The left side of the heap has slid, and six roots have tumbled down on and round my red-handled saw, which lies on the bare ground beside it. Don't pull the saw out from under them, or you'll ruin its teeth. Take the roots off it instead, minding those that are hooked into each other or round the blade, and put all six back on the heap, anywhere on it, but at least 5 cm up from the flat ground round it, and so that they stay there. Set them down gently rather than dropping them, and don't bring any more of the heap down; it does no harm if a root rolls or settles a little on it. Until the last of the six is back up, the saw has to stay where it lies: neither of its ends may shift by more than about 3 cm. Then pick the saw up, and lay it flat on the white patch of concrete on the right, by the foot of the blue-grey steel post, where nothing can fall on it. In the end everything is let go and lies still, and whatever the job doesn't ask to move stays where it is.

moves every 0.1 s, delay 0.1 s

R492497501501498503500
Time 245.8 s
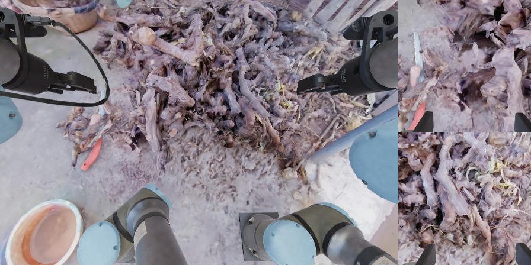C564 R580588327502588547600498499088 L420588327502589546600497500088

R471487504503494511500
R446473507506489520500
R429457506508484526500
R427449502509481527500
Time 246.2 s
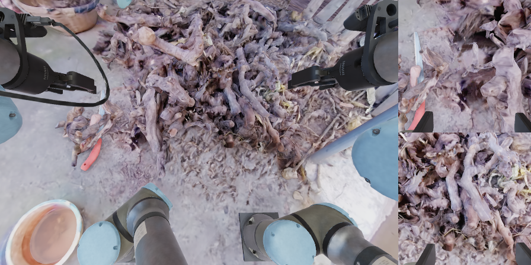C564 R567582328483585550598515509088 L420588327502589546600497500088

R436449497508482524500
R458463496506488516500
R481482497503495507500
R496496500
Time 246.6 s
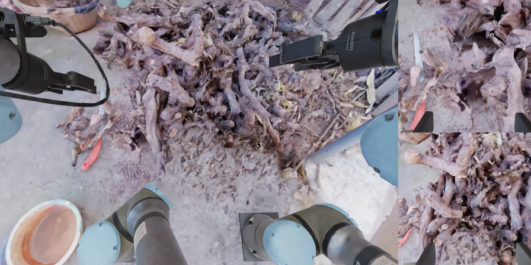C564 R546566328452571551588538530088 L420588327502589546600497500088

hold
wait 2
R504500499
R514499495499499501500
R526498490499499502500
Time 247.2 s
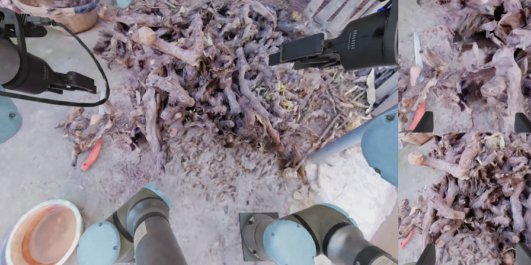C564 R547565327451571551587539531088 L420588327502589546600497500088

R535493485499498504500
R539490482500499506500
R539485480502500507500
R535484481503501508500
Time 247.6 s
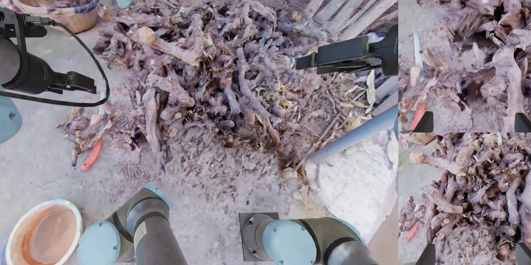C564 R559563322446568549584544532088 L420588327502589546600497500088

R528484484504501507500
R518488490503501505500
R508494496
R502498499
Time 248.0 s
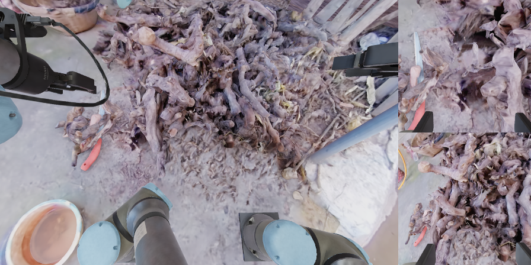C564 R569558317442562553581549533088 L420588327502589546600497500088

hold
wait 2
L493501503498500501500
L474503511492499505500
L451506523486499510500
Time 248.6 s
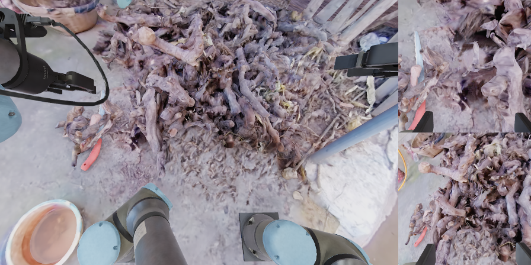C564 R569558317442562553581549533088 L418588327502589545600498500088

L435510535482498515500
L432514542481499516500
L442514543484499515500
L461511532489500510500
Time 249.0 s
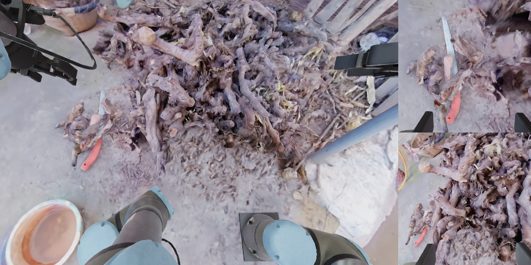C564 R569558317442562553581549533088 L396592340484596524599516500088

L483505516495500505500
L496501504
hold
hold
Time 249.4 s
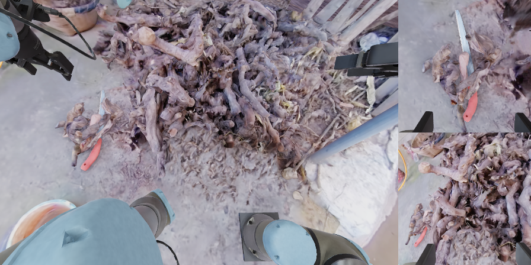C564 R569558317442562553581549533088 L389594346478596517597523499088

hold
L499500501500499500500
L495502504500496499500
L490506508499492498500
L485510511498488497500
L480514514498484496500
L475518518498480495500
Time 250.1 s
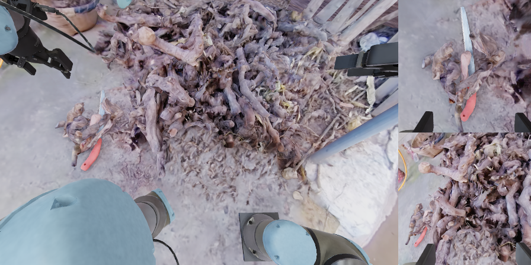C564 R569558317442562553581549533088 L385597349479597514598520509088

L471523520497477495500
L467528522496474495500
L465532523495472496500
L463536523494471496500
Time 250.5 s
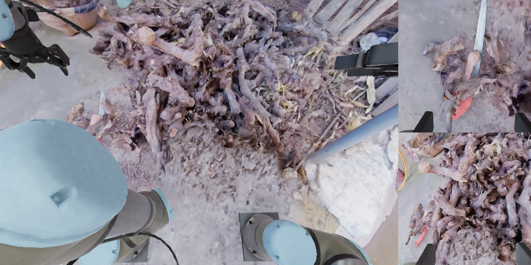C564 R569558317442562553581549533088 L375605356482598504592515537088

L462541522494470496500
L460546521494468497500
L460549520493467498500
L461552518492468500500
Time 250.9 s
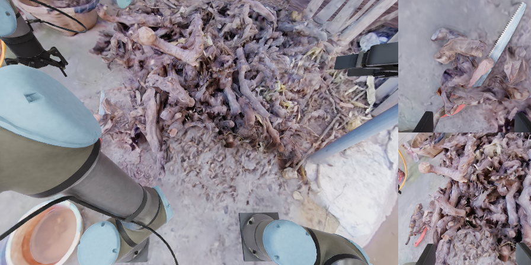C564 R569558317442562553581549533088 L361621365488599490571516569088

L463555515491469500500
L465557513491469501500
L467557510491470502500
L470556507491472503500
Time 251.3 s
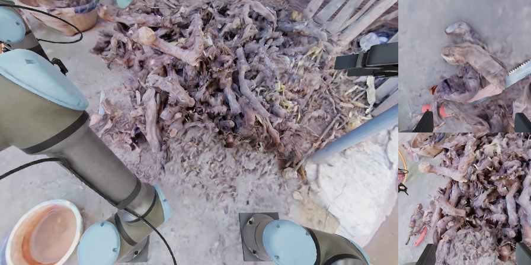C564 R569558317442562553581549533088 L347640371494597475538525589088

L473554504491475503500
L477550503492477503500
L480546501493480503500
L484540500494483503500
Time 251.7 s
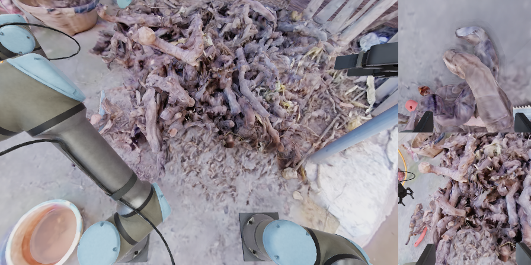C564 R569558317442562553581549533088 L338659372500593464507536593088

L487534499494486503500
L491525499495490502500
L494515499497494501500
L497507499
